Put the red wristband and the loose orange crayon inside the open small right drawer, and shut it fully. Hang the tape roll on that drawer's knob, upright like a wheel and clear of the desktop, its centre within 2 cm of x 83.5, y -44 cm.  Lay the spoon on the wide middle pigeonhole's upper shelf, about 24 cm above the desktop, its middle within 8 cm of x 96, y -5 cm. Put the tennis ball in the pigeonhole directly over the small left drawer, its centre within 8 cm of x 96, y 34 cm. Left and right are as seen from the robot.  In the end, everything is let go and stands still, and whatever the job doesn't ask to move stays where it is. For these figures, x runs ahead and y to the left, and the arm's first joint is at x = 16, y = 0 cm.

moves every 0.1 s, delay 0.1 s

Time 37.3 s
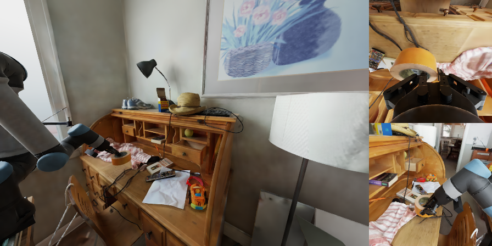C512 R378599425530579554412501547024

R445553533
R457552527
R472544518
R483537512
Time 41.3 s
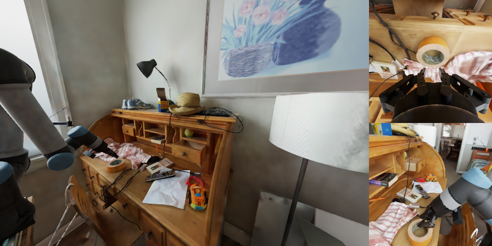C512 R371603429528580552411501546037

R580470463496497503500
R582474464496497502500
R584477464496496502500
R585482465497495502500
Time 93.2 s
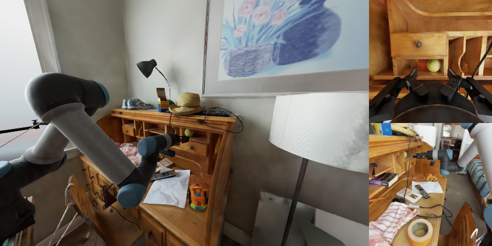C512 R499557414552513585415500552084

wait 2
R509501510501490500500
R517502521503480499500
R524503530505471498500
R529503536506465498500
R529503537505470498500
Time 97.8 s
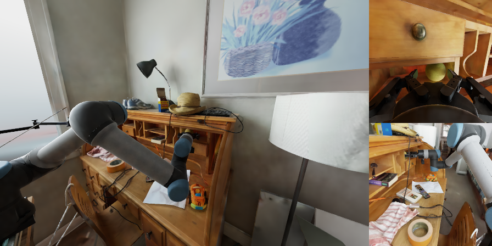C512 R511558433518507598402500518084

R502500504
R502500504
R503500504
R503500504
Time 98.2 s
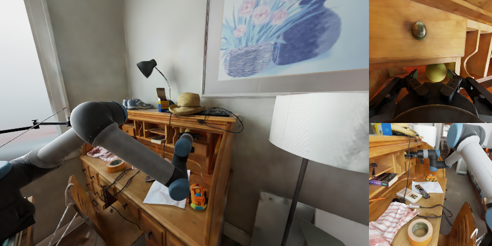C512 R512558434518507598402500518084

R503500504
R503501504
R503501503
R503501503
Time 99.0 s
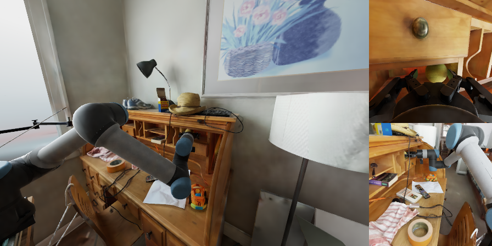C512 R513558435518507598402500518084

R503500503
R503500504
R503501503
R502501503
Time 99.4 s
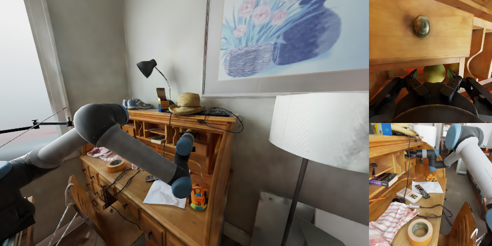C512 R513558436518507598402500518084

R502501502
hold
hold
hold
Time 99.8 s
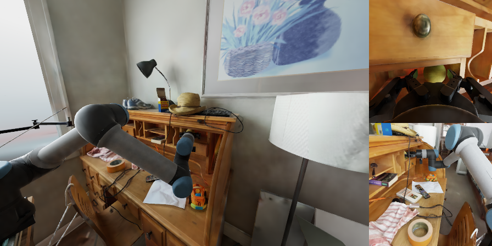C512 R514558437518507598402500518084

hold
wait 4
R499499500499499500500
R500499500
hold
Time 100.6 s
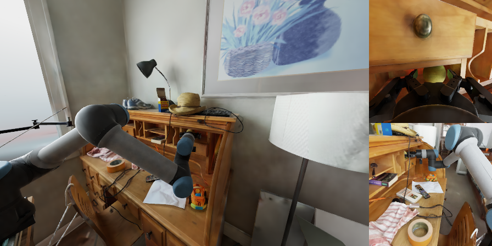C512 R514558437518507598402500518084

R499498500
R499497500
R499497499
R499497499
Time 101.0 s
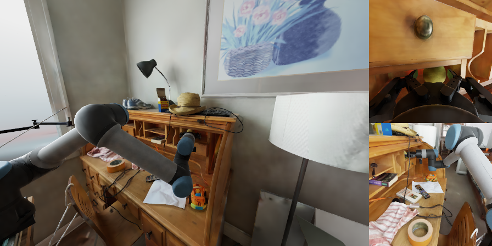C512 R514558437517508598401500517084

R499498499
hold
hold
hold
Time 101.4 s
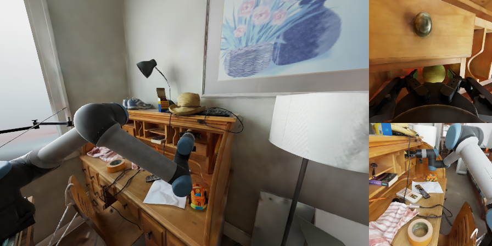C512 R514558437517507598401500517084

hold
R501501499500500500460
R501501499500500500460
R501501499500500500460
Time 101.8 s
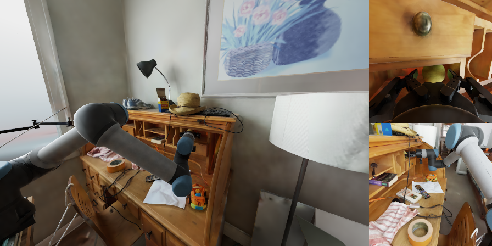C512 R513557437517507598401500517084

hold
R501501499500500500460
R501501500500500500460
R501501500500500500460
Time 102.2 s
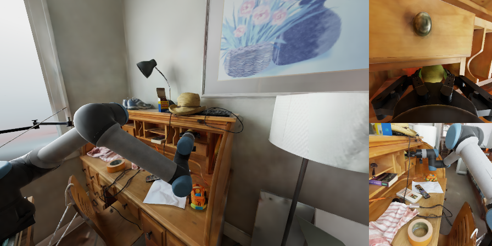C512 R513557437517507598401500517060

R499500496500500500460
R496499492500501501490
R493499487
R491499484500502501490
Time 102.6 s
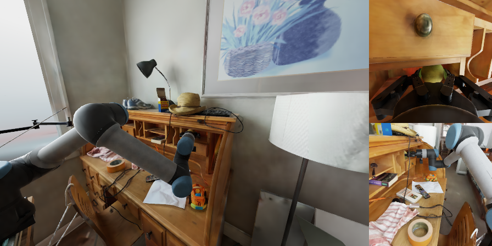C512 R513557436517507598401500517060

R489499482500503500490
R489499481500503500490
R488499480500504500490
R488498480500504500490
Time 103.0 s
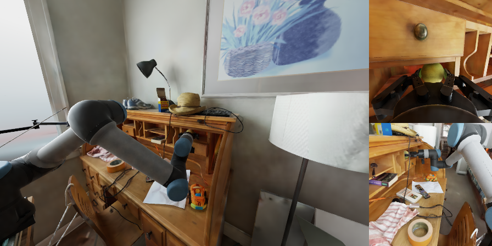C512 R511557432519507598402500519060

R480498468499507501490
R472498457499510501490
R461498444498514501490
R453497434497517501490
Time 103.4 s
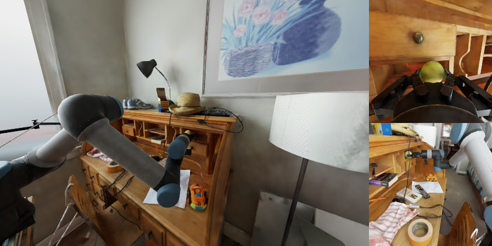C512 R508558425524508597403499524060

R440497437497518501490
R429496444497517501490
R420497469497514501490
R414497491498511500490
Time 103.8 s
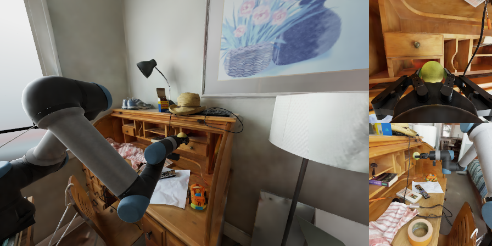C512 R495557410537510592407499537060

R412497514498507500490
R411497530499504500490
R411497541
R411497547
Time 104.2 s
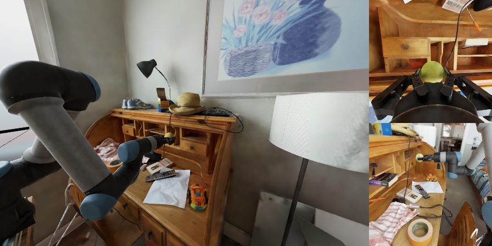C512 R475557410543512589410499544060

R411498549
R411498550
R412498550
R412498551
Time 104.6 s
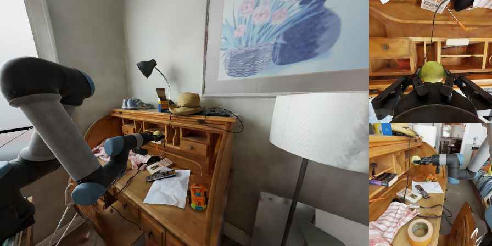C512 R455557421544512589410499544060

R411497551499500500490
R411497551
R411498550
R411498550
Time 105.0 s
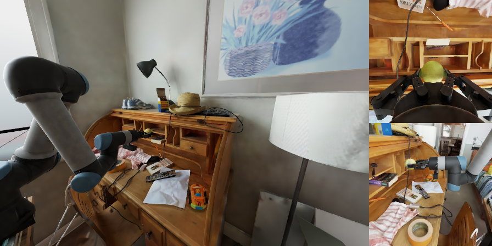C512 R434557432544513589410499544060

R412498551500499500490
R412498551500498500490
R413498552501497500490
R413499553501496500490
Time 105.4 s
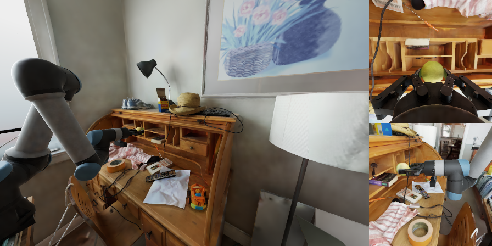C512 R414557444543513589410500544060

R414499554501496500490
R414500555501495500490
R415501555501495500490
R415501556501494500490
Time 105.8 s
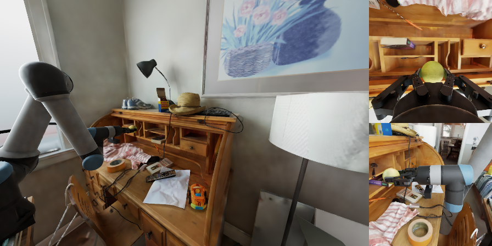C512 R394557457541513591409499541060

R415502557501494500490
R416502557501494500490
R416502557501494499490
R416502557502494499490
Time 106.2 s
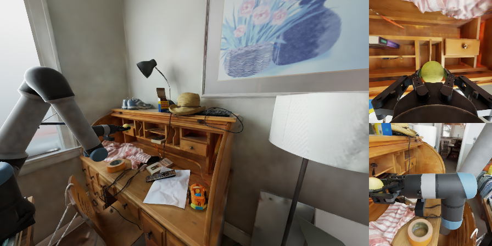C512 R374557470536512592407499537060

R421502562502494499490
R427502567502494500490
R448502576501496500490
R466502584
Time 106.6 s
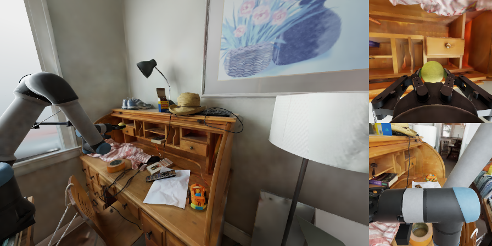C512 R356557485532510594405500532060

R488502589500500500490
R503501592500502500490
R507501571
R506501548
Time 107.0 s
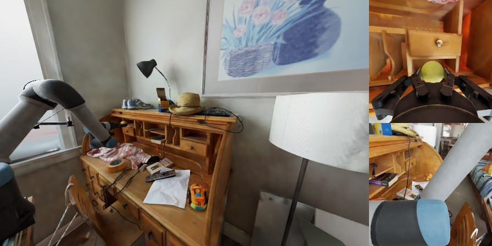C512 R351557505531510594405500532060

R502501527
R500501513
R498501506
R497501503
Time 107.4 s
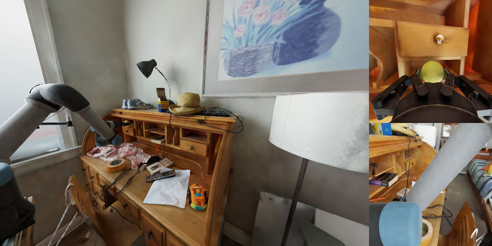C512 R353557514533510594406500533060

R497501501
R497501500
R498501500
hold
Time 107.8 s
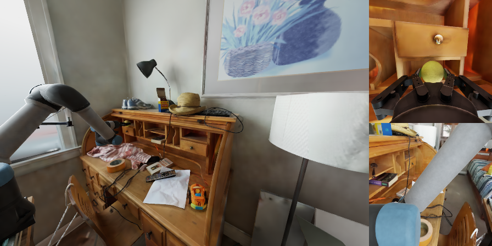C512 R353558515533510594406500533060

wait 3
R502500504
R504500508
R506500513
R507500516
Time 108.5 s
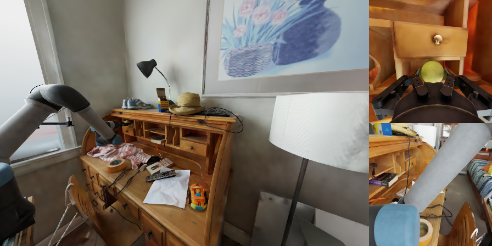C512 R352558516533510594406500533060

R508500518
R508500519
R509500519
R510499519
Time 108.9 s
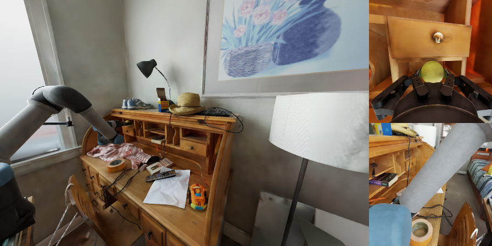C512 R353558520532510594405500533060

R510499520
R510499520
R510500520
R510500519
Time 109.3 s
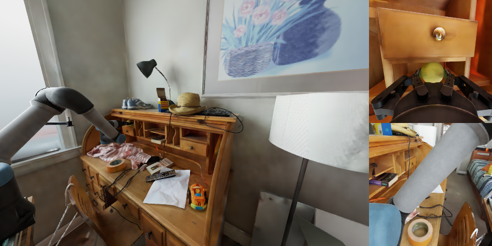C512 R354558524532510594405500533060

R511500519
R511500519
R511500519
R511500519
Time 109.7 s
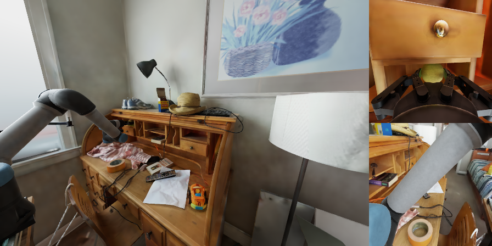C512 R356558529532510594405500533060

R509500515
R507500510
R506500506
R504500503
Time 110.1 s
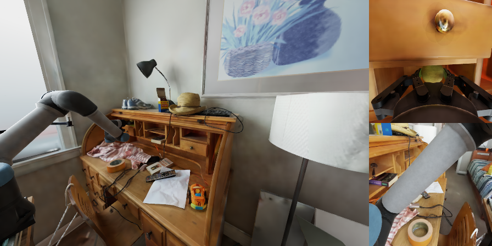C512 R358558533532510594405500533060

R504500502
R504500501
R504500501
R503500500
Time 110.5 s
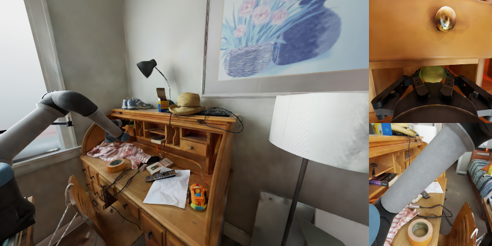C512 R358558533532510594405500533060

hold
hold
hold
hold
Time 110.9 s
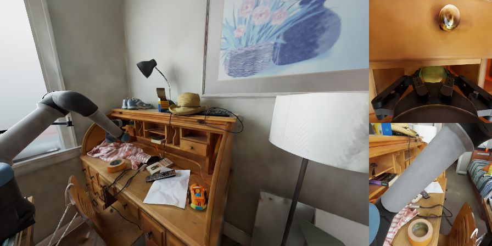C512 R359558533533510594406500533060

hold
R499500499500500500517
R499500499500500500517
R499500499500500500517
R499499499500500500517
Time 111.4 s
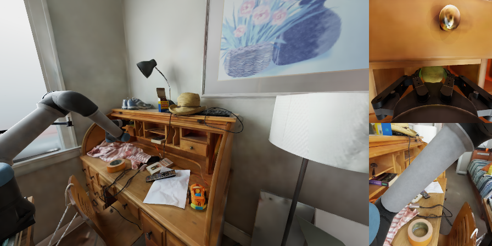C512 R359558533533510594406500533062

R499499500500500500515
hold
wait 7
R492499478
R484500455
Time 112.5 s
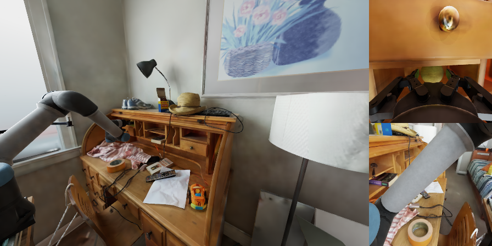C512 R359558533533510594406500533077

R477500434
R472501420499500501500
R477502411494500503500
R484503406488501505500
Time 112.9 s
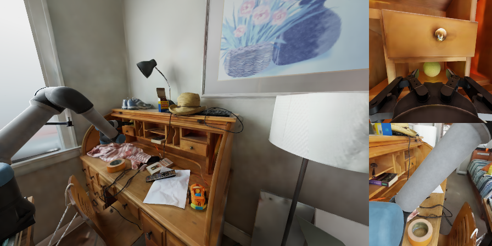C512 R354558520533511594406500533077

R495505403480501508500
R504507401473502510500
R511514401467503513500
R515520401463504516500
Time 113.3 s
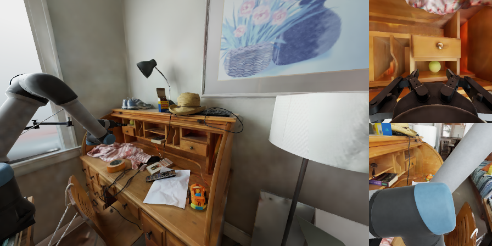C512 R352558498532525591406500533077

R516532404458505519500
R516542406454507521500
R515554411451508524500
R514563415448509526500
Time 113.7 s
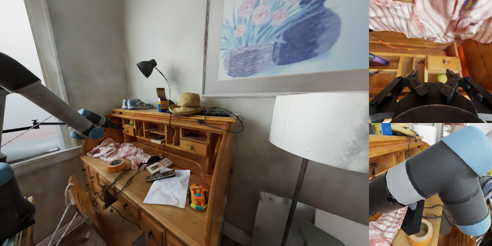C512 R356562478530554579407499536077

R513569419447510527500
R513571421446511528500
R510572425446510527500
R507573428447509527500
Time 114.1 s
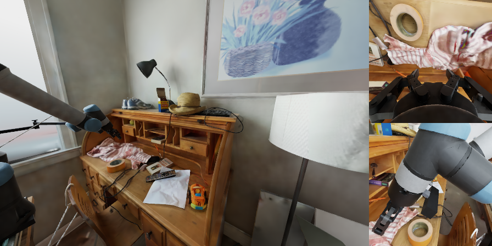C512 R359578459520587546410498544077

R501575433450506527500
R496578437452504527500
R495560454464503521500
R496542469476502514500
